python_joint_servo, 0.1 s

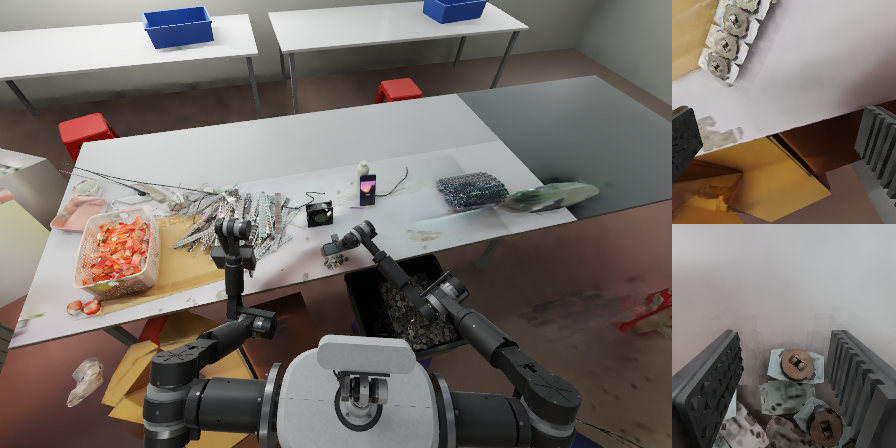R joints -34 107 50 -51 16 75 20, 658 76 28, 46 21 -87, 39 -92 -1, 42. L joints -125 -99 95 -109 7 146 -3, 485 429 86, -2 -1 -100, -1 -100 1, 80. Camera -119 50 1163, 63 2 -78, 5 -100 2
right.servo_j([-0.596, 1.867, 0.869, -0.894, 0.271, 1.313, 0.353])
right.gripper.move(0.042)
left.servo_j([-2.180, -1.733, 1.653, -1.906, 0.128, 2.541, -0.054])
left.gripper.move(0.080)

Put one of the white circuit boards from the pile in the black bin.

right.servo_j([-0.585, 1.858, 0.842, -0.888, 0.287, 1.302, 0.366])
right.gripper.move(0.040)
